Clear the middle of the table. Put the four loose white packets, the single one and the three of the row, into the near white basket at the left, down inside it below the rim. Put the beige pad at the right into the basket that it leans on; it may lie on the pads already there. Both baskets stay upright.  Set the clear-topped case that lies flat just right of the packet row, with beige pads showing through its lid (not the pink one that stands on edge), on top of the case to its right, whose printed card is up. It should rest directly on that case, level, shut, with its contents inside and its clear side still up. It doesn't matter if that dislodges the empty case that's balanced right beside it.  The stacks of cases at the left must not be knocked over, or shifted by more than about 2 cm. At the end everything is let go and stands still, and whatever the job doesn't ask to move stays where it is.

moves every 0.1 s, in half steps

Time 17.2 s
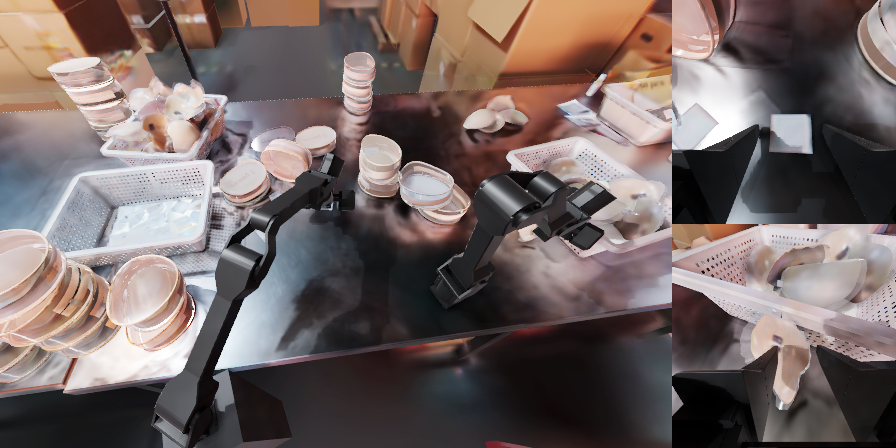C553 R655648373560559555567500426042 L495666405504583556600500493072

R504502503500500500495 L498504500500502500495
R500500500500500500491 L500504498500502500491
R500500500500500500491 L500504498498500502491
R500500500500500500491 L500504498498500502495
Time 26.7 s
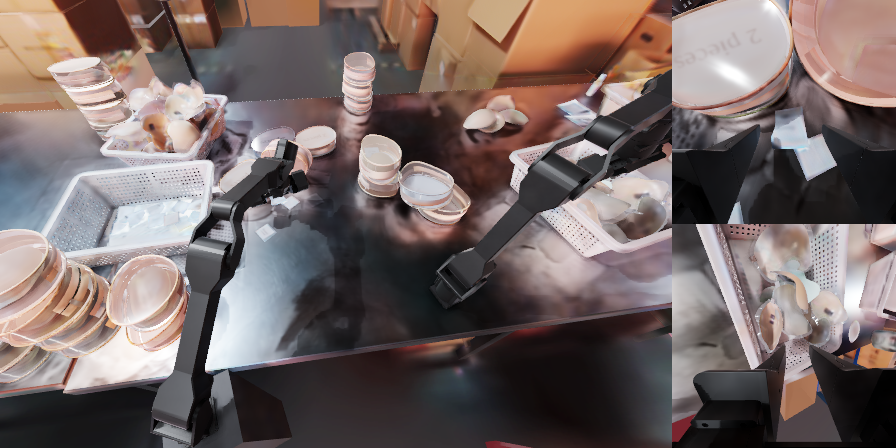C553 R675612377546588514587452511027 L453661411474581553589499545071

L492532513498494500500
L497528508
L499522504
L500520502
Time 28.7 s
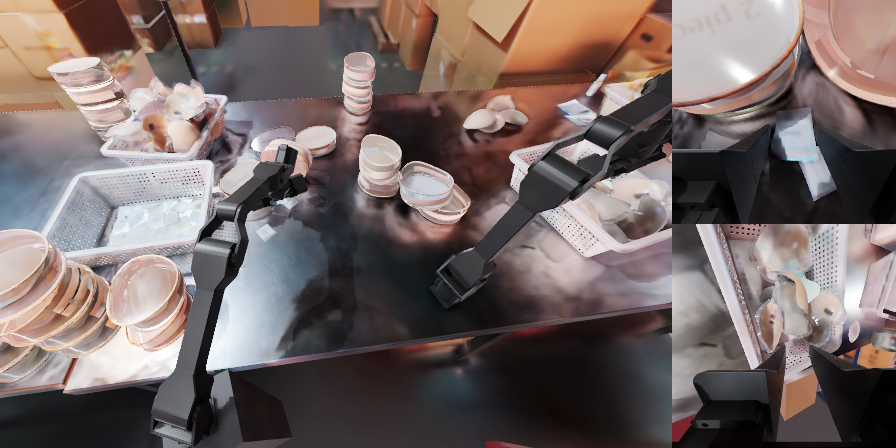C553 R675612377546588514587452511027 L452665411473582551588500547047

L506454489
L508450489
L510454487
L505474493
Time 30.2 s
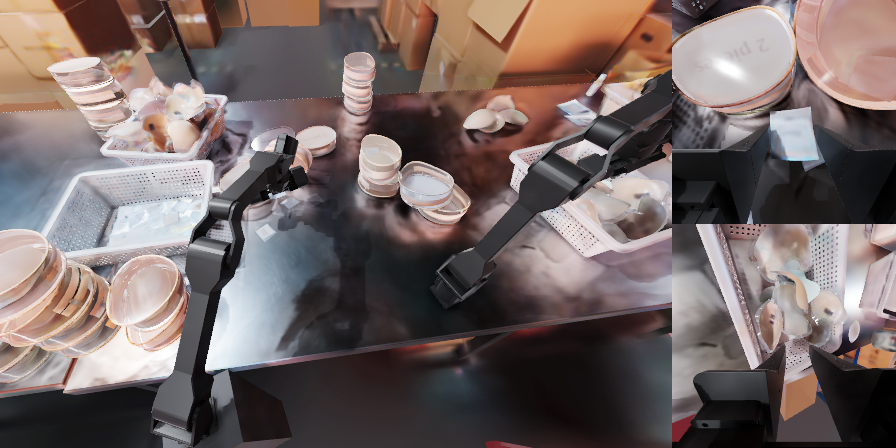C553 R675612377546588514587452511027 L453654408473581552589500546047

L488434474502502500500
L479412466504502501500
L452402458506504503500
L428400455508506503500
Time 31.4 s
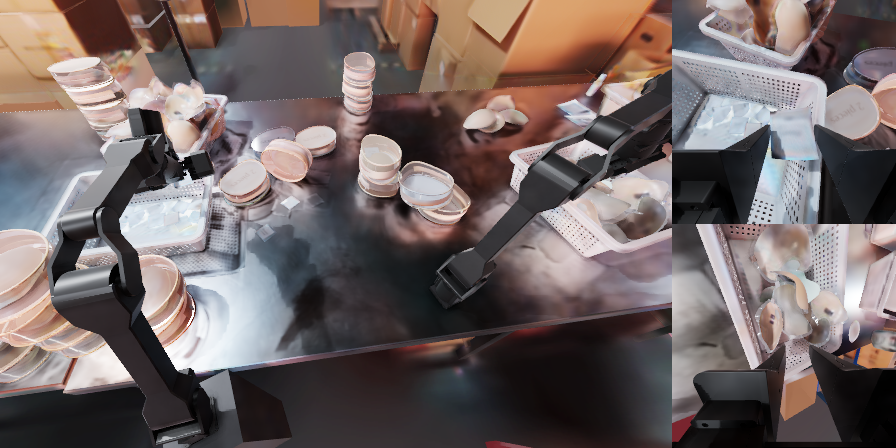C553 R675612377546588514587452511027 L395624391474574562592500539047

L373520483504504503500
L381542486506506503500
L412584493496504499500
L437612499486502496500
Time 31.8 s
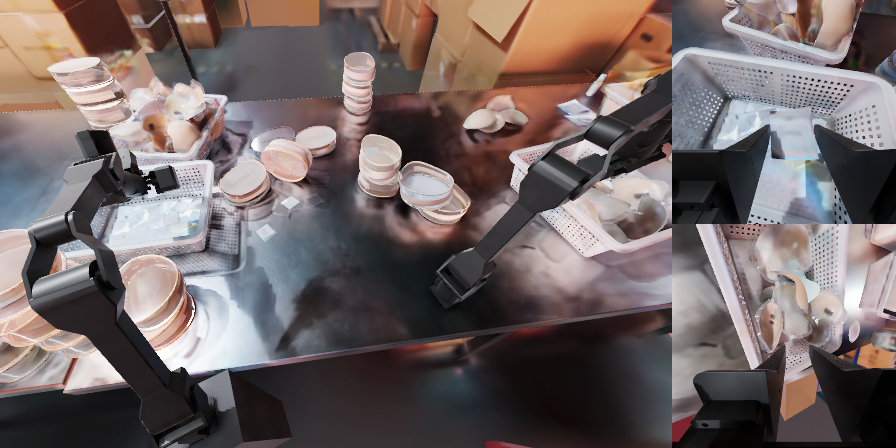C553 R675612377546588514587452511027 L373635388475574562593500537047

L469620503485500494500
L485616506487500494500
L495592507490500497500
L499574506492500497500
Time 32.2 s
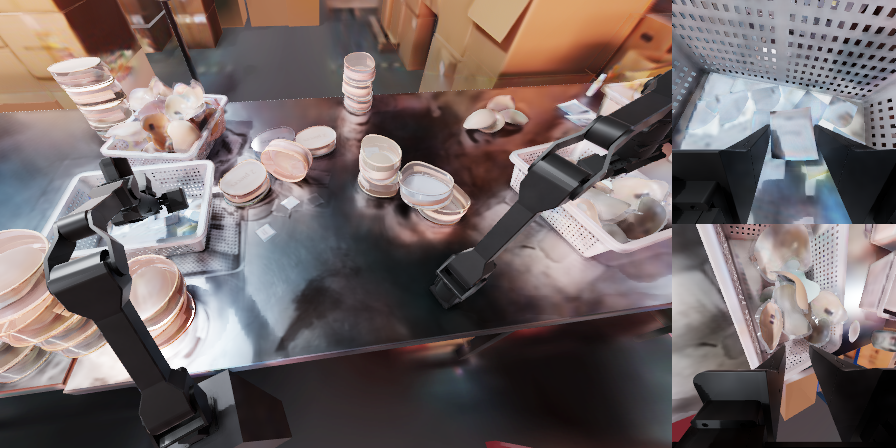C553 R675612377546588514587452511027 L370657389478580555593500537047

L500544502
L500524500
L500510500500500500519
L498502500500500500519
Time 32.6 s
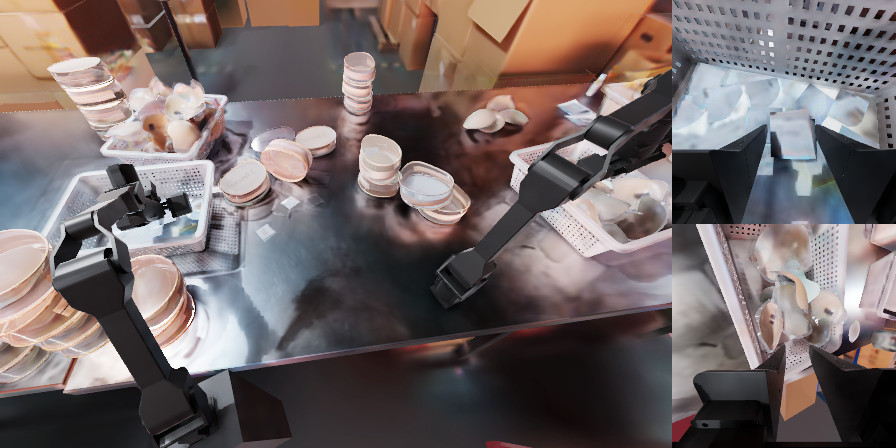C553 R675612377546588514587452511027 L370661389478581555593500537062

L500500500500500500511
hold
hold
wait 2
L502484498
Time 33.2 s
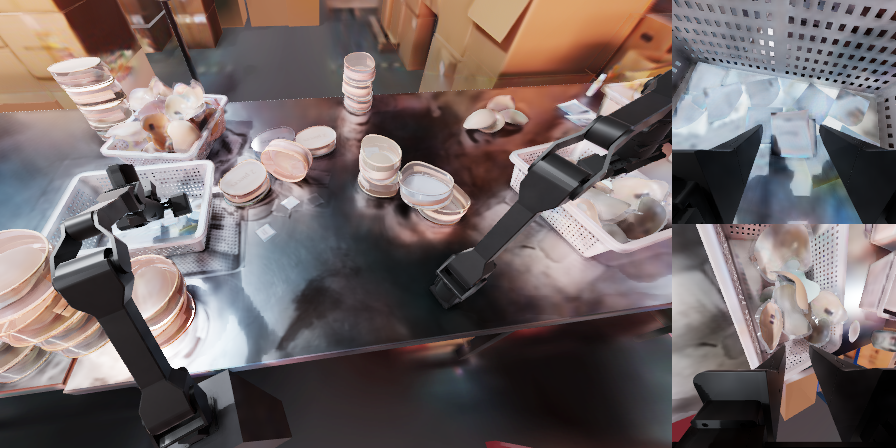C553 R675612377546588514587452511027 L370661389478581555593500537065

L500464498504500501500
L503426496508500503500
L505402495510500503500
L517380494514500504500
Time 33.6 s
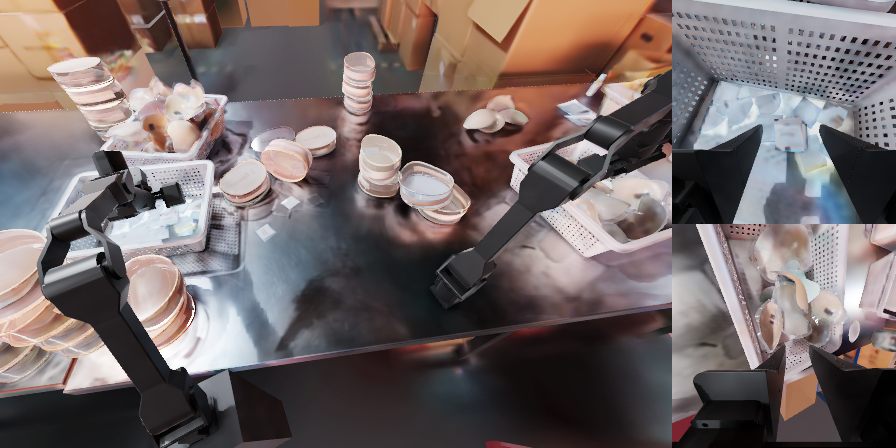C553 R675612377546588514587452511027 L371646388477578558593500537065

L527368494515500506500
L563390499509510505500
L591414501504520503500
L618454508496528501500
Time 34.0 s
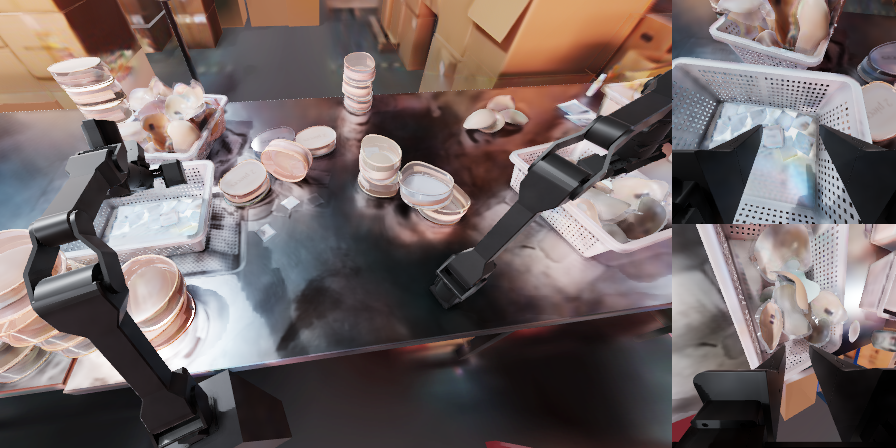C553 R675612377546588514587452511027 L385626388480574564596501529065

L632480512492532501500
L640498513492532501500
L640502513492530501500
L638506513492530501500
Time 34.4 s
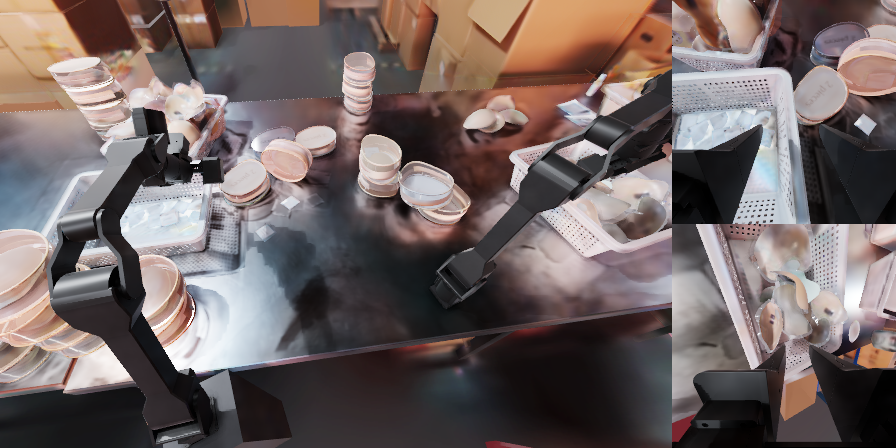C553 R675612377546588514587452511027 L412625391494578563600502507065

L638506513492530501500
L638508513492530501500
L637510515492530501500
L633526520492532501500
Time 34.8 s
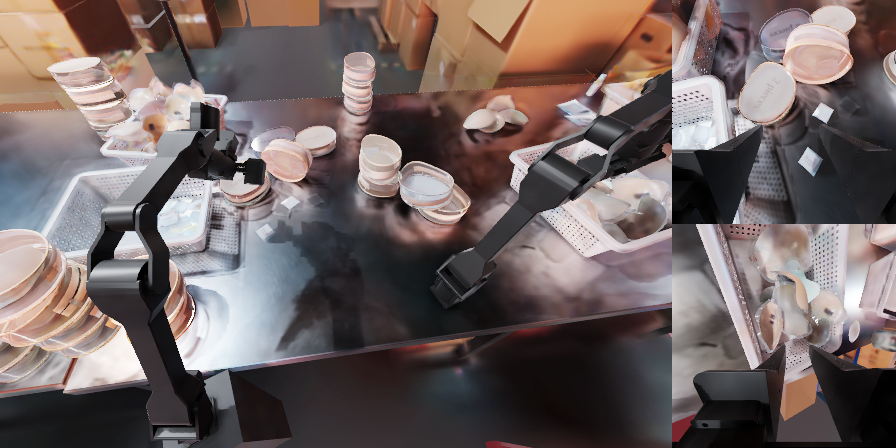C553 R675612377546588514587452511027 L440627394507581558599502485065

L626542523490534500500
L605572530490536500500
L588592535490538500500
L555600539492532501500
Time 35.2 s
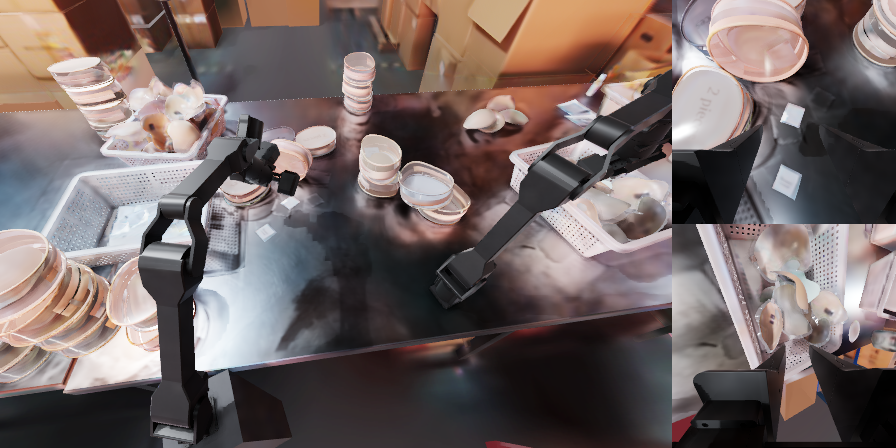C553 R675612377546588514587452511027 L459640400518585550593501464065

L535598536494528501500
L518578529496520501500
L509562522496516501500
L504534515498510500500
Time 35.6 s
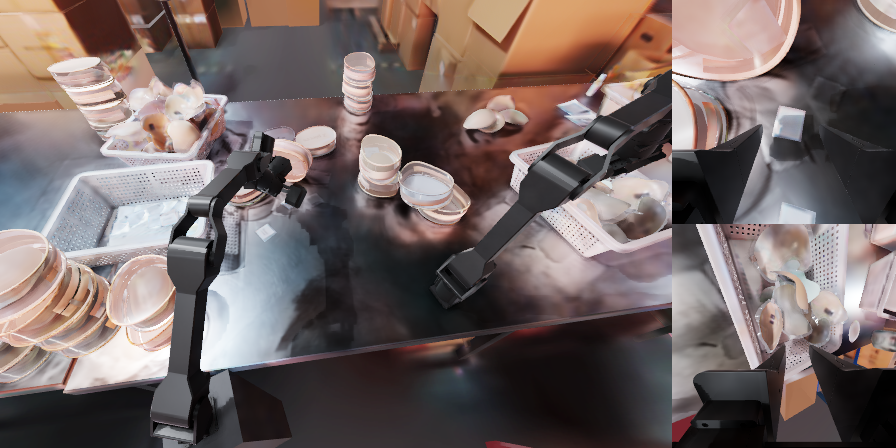C553 R675612377546588514587452511027 L464657405525587543587500450065

L501518508
L499506504
hold
hold
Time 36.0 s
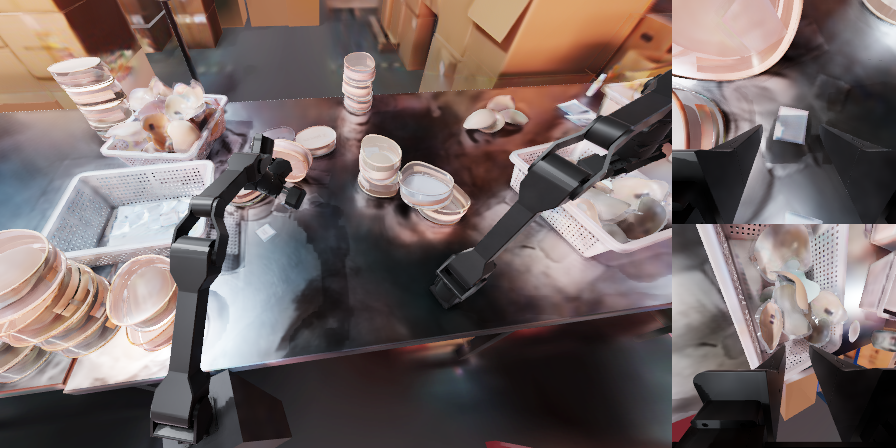C553 R675612377546588514587452511027 L464660406526587542585499448065

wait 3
L505516505
L513528510502502502500
L511530510
L507524507
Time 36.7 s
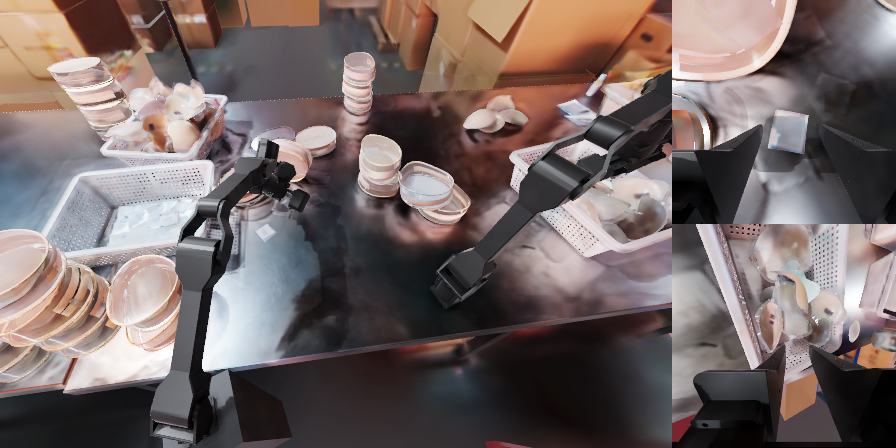C553 R675612377546588514587452511027 L466665407526587542585500447065

L503518505
L500520502
L498510500500500500495
L500506498500500500495
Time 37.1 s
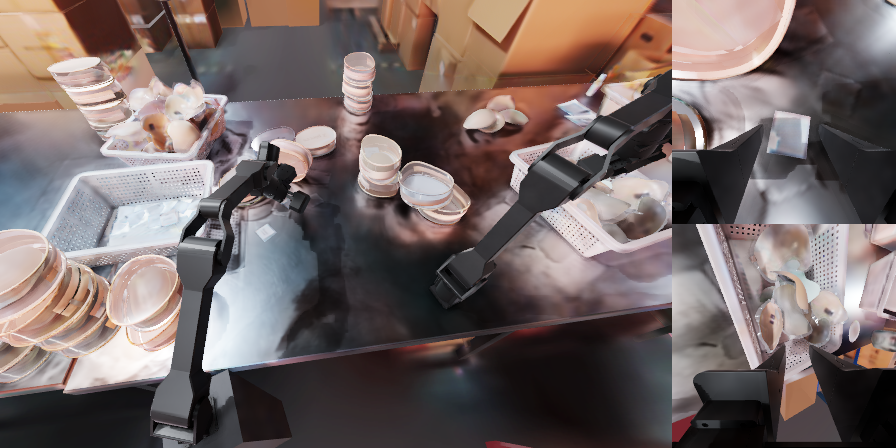C553 R675612377546588514587452511027 L466666408527586543585500447060

L500506500500500500491
L498504500500500502491
L498506498498500502495
L494504499498498502491
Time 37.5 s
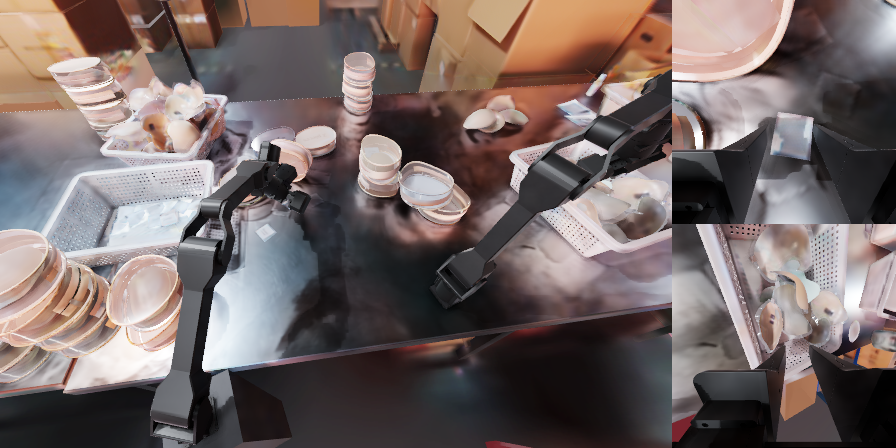C553 R675612377546588514587452511027 L466666408526586543585500447047

L496504499498498500491
L498504498498500500491
L498502500500500500491
L500502500500500500495
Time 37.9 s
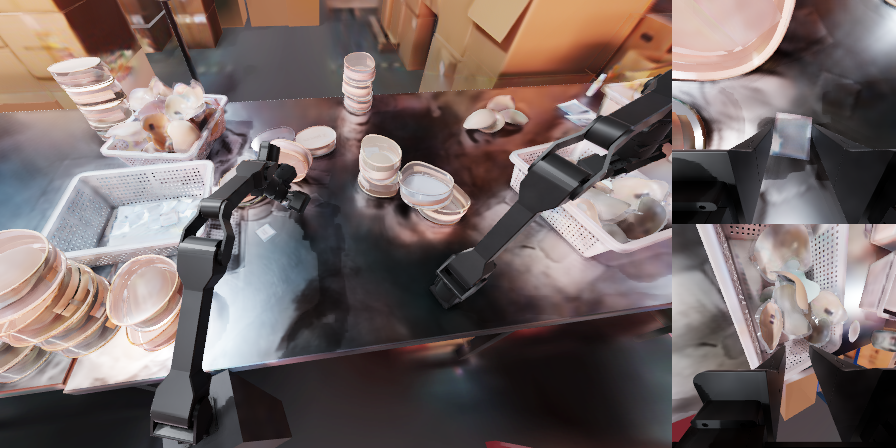C553 R675612377546588514587452511027 L466666408527586543585500447041

L498504498500500502491
L500502500500500502495
L500504500500500500495
L500492500500500500495
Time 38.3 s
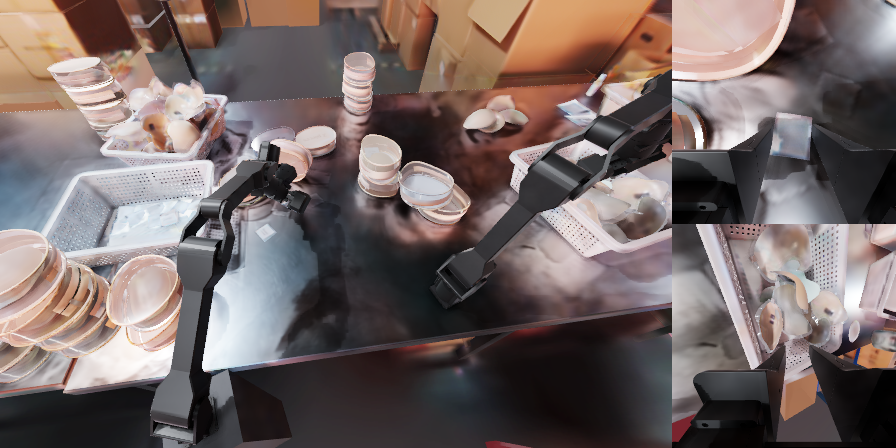C553 R675612377546588514587452511027 L466666408526586543585500447041

L498484498498500500506
L495468493
L495454491
L495448491
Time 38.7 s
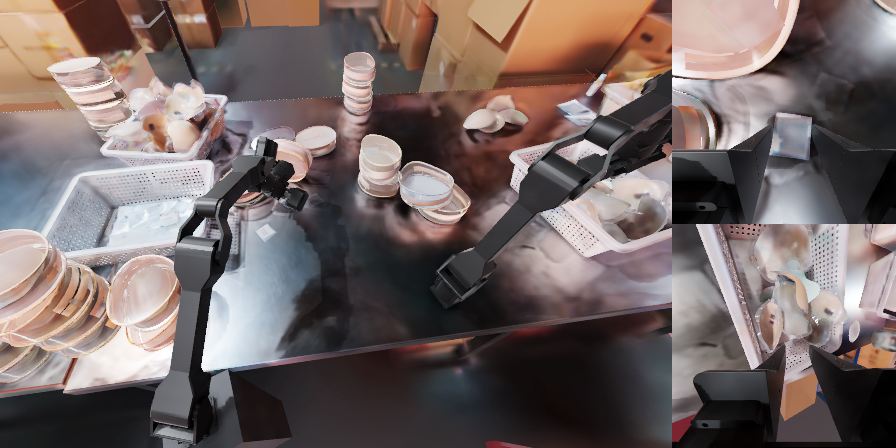C553 R675612377546588514587452511027 L465661406525587541585500448041

L495452491
L499470494
L502486498
L504494501
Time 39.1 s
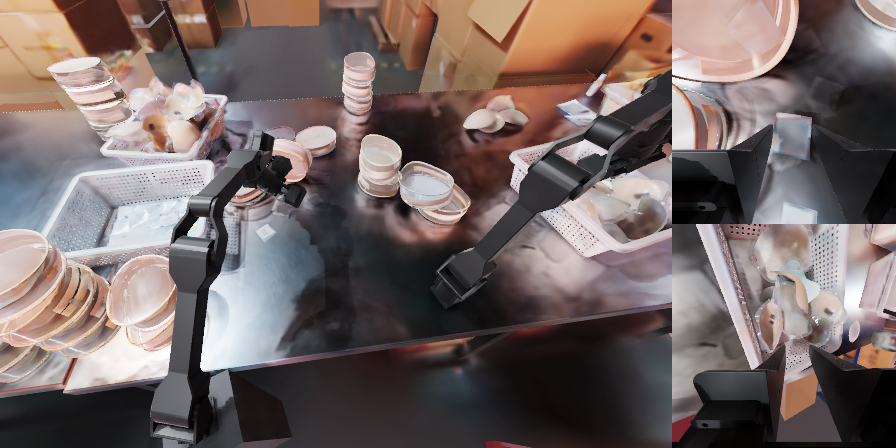C553 R675612377546588514587452511027 L464657405525587541586500448041

L502494500
L502494502
L502494502
L502492502
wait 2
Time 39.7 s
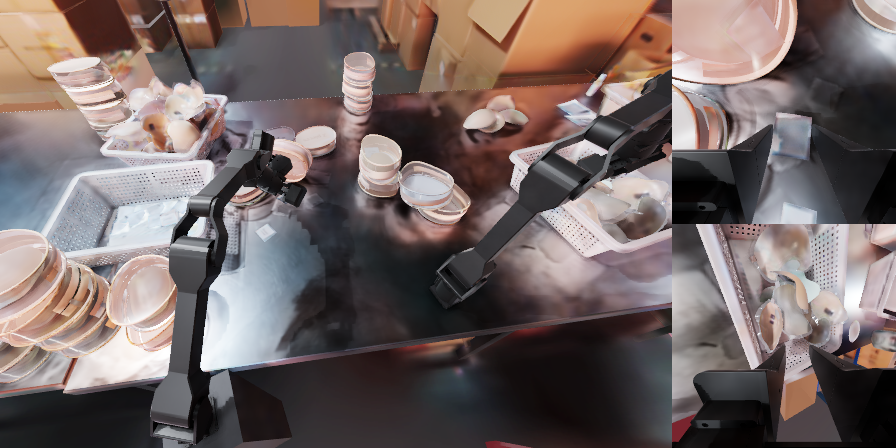C553 R675612377546588514587452511027 L464657405526587542585500448041

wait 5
L497484493502496500500
L498468488502492500500
L487438476504484501500
L480418469506478499500
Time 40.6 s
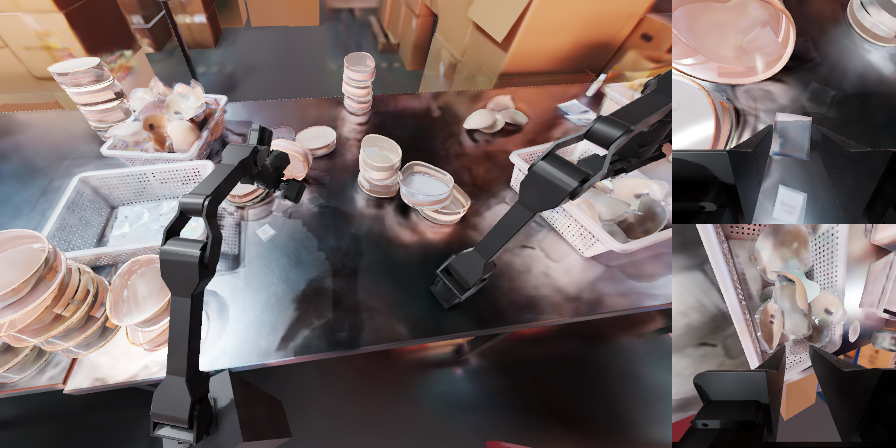C553 R675612377546588514587452511027 L463648402523586545589501454041

L453408461508470499500
L434404458510464498500
L405420461510462498500
L390438467510464500500
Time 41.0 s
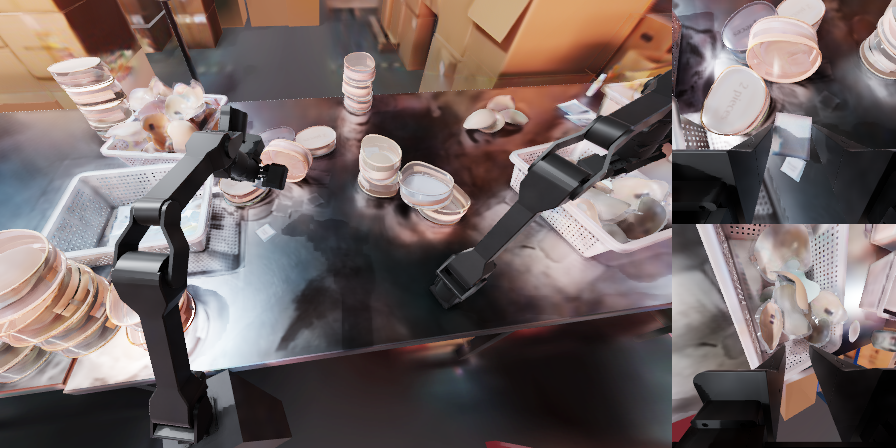C553 R675612377546588514587452511027 L451631396513582555597502474041

L374466475508466499500
L369482480508468499500
L365492484508470499500
L367494484508470499500
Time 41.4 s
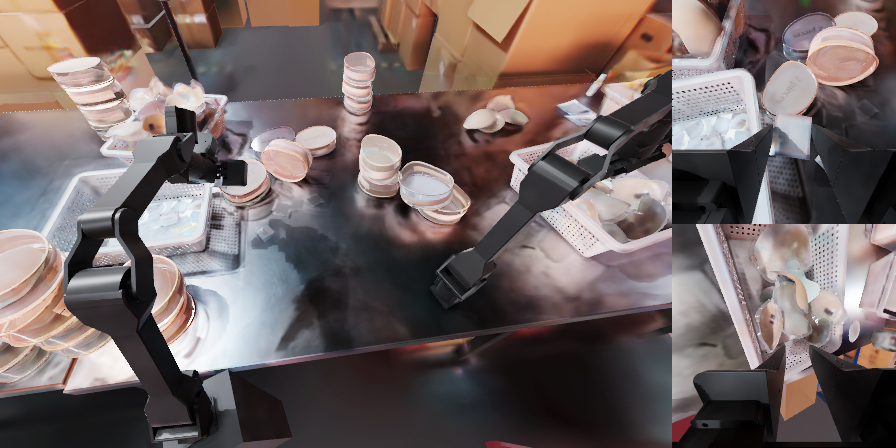C553 R675612377546588514587452511027 L422625391498578562600503499041

L367492484508470499500
L367492484508470499500
L365498484508470499500
L367502484508470499500
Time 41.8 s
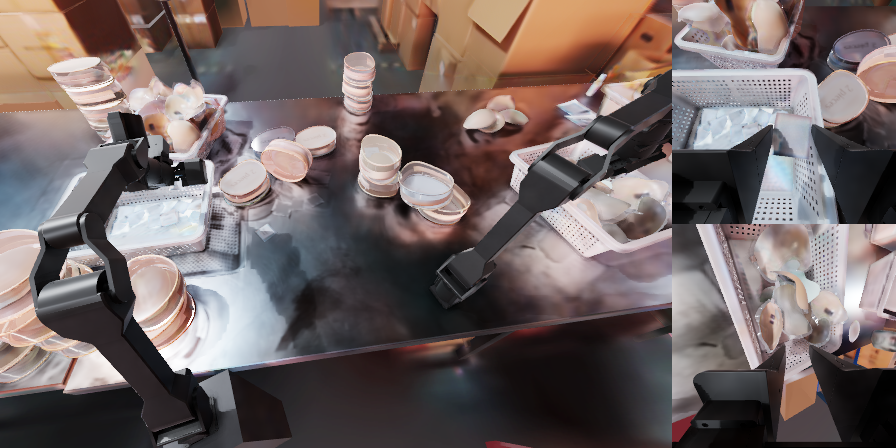C553 R675612377546588514587452511027 L395624388485574565598502520041

L378528490508470499500
L390554492505472497500
L421592498495484495500
L447614502486494496500
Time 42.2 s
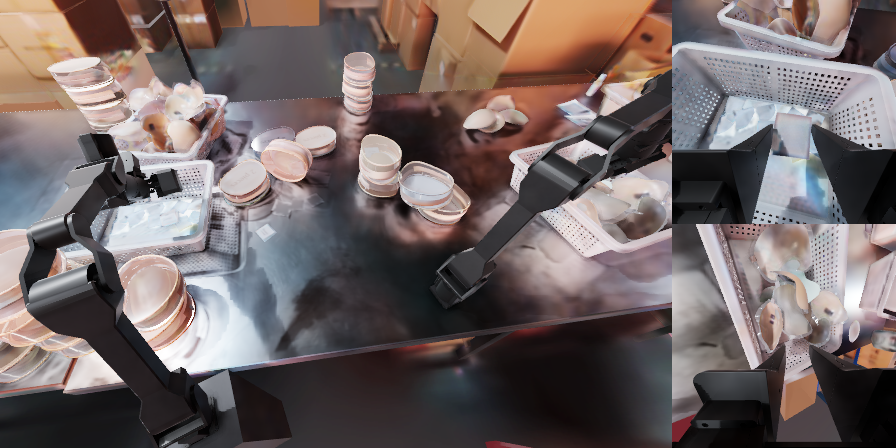C553 R675612377546588514587452511027 L375637386476575562594500535041

L475620506486500496500
L491610507488500496500
L497584506492500497500
L497566504492500497500
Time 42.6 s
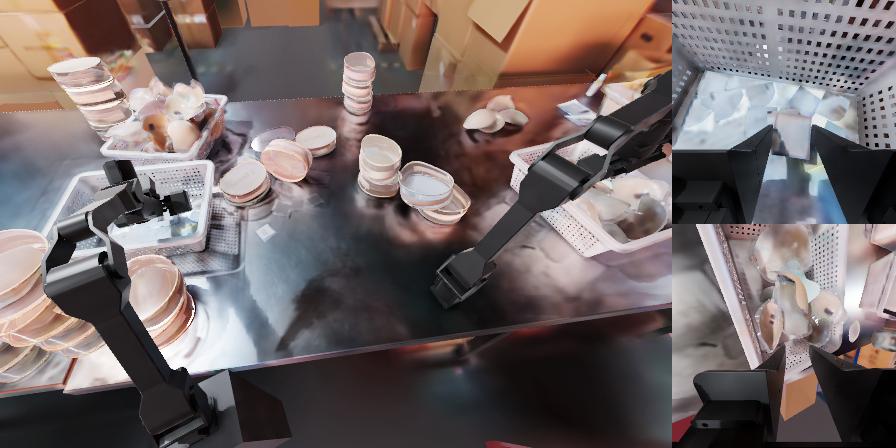C553 R675612377546588514587452511027 L373657387479580557594500535041

L498540502
L498522502
L500506502500500500525
L500504500500500500525
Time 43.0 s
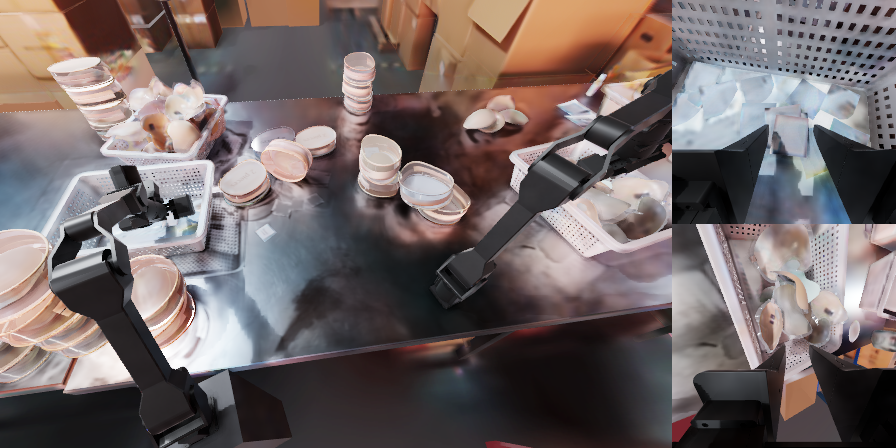C553 R675612377546588514587452511027 L373661388479581556594500535051

L500502500500500500515
hold
hold
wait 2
L500482498
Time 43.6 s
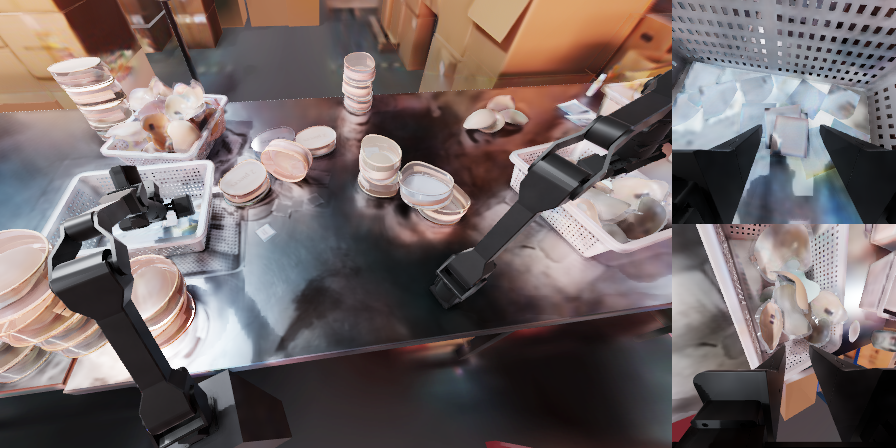C553 R675612377546588514587452511027 L373661388479581556594500535066

L503466496502500502500
L503430494508500503500
L503408492510500503500
L516386490514500504500
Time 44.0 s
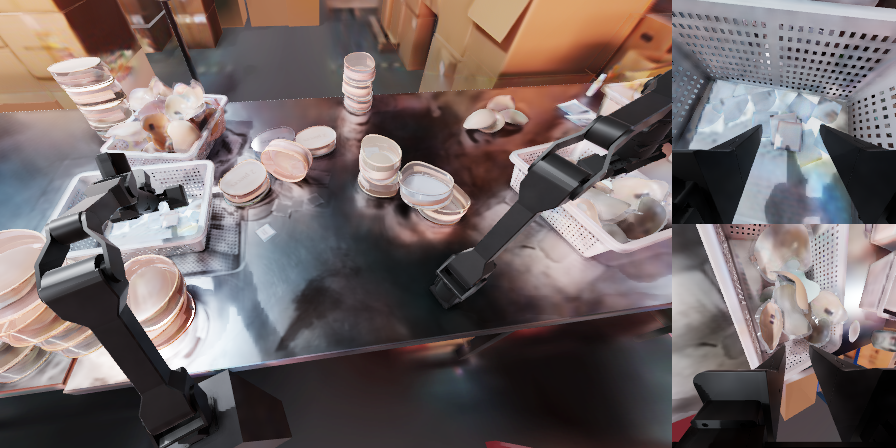C553 R675612377546588514587452511027 L374646386477577559594501535066

L526372492516500504500
L554392490505512505500
L578414490493522507500
L611452490479536507500
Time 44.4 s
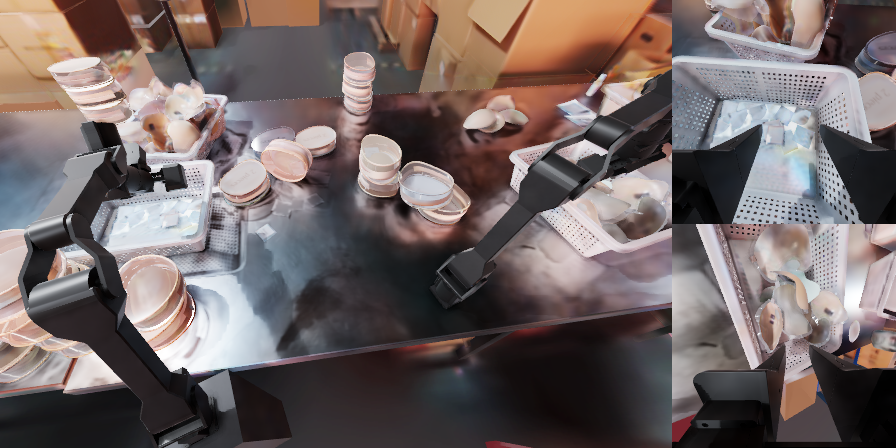C553 R675612377546588514587452511027 L386626385481576562597504525066

L626478493473542508500
L633500492471544508500
L635508492471542508500
L635514490471542508500
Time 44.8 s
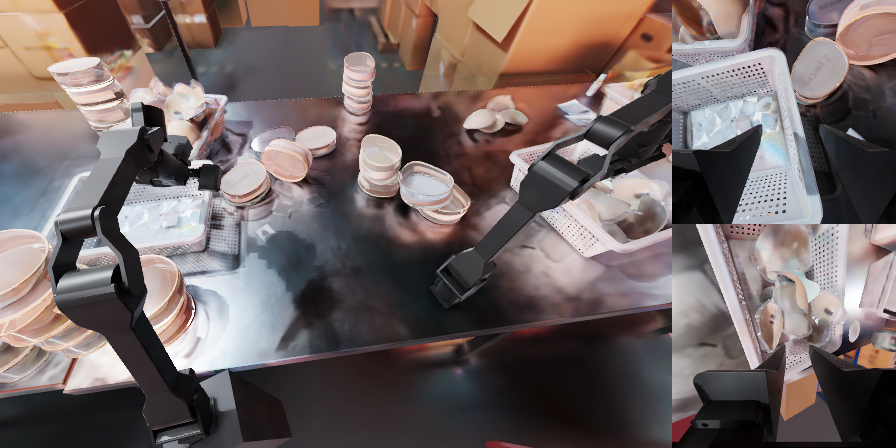C553 R675612377546588514587452511027 L413625384494587549599510493066

L633516492471542508500
L627532489469544507505
L623548486466548509505
L604576483464550509500
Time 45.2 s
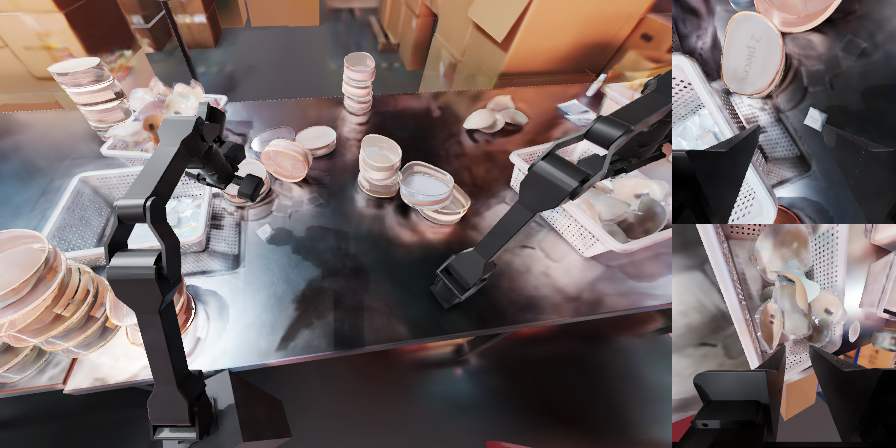C553 R675612377546588514587452511027 L439633382502596529591510460071

L588598483464552509500
L557604484469544507500
L539602484473538508500
L520580487481528505500
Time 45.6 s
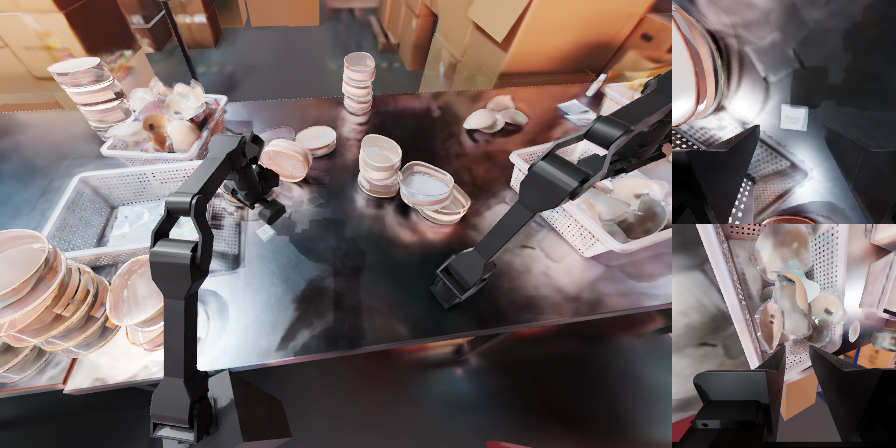C553 R675612377546588514587452511027 L450653378503600508575503434071

L510566489485522504500
L503540494491512503500
L501522496496508501500
L500506500
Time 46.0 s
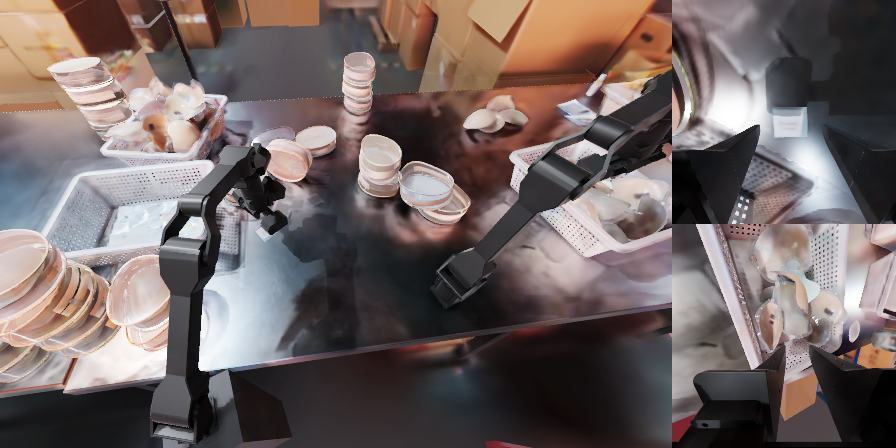C553 R675612377546588514587452511027 L450660377502600502569500427071

hold
hold
hold
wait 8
L502514498500494500500
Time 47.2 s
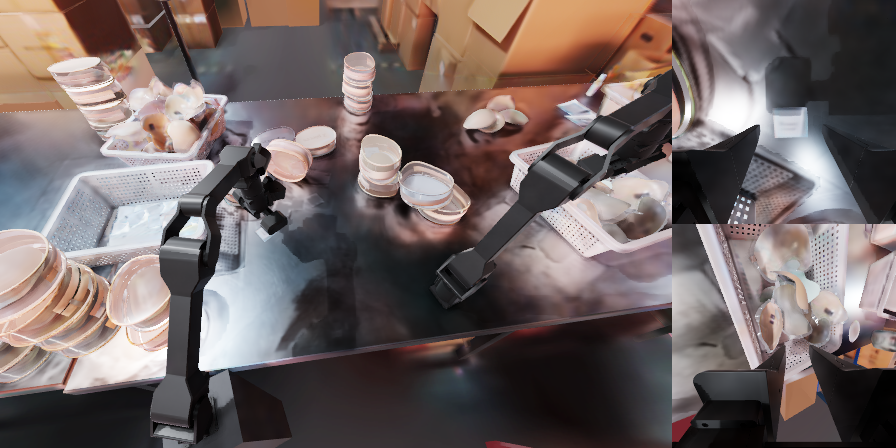C553 R675612377546588514587452511027 L450661377502600502569500427071

L500530498498490500500
L502532498498492498500
L500524500
L500520500
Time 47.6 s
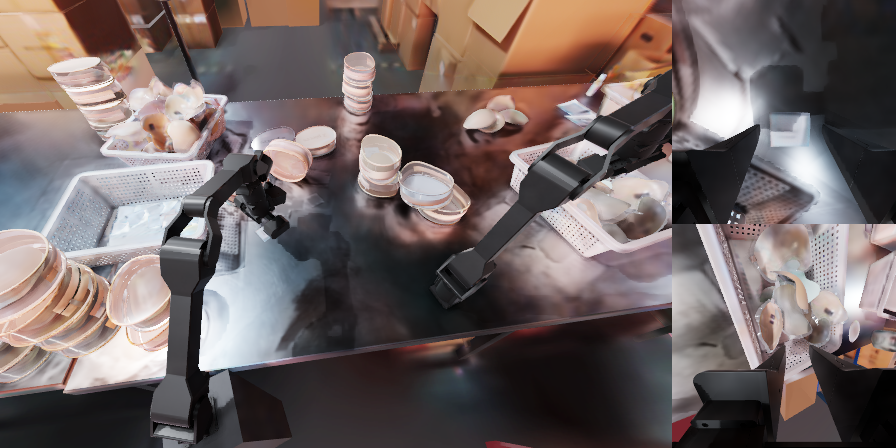C553 R675612377546588514587452511027 L450666377502600502572500430071

L500518500
L500512500500498500495
L500504500500498500495
L500502498500500500491
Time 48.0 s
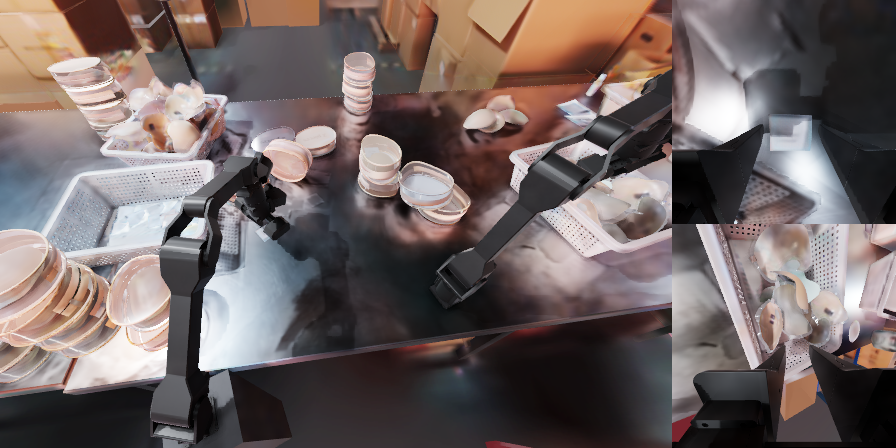C553 R675612377546588514587452511027 L450667377503600502572500431063

L502502500500500500491
L500504498498500500491
L500502500500500500491
L500502498500500500491
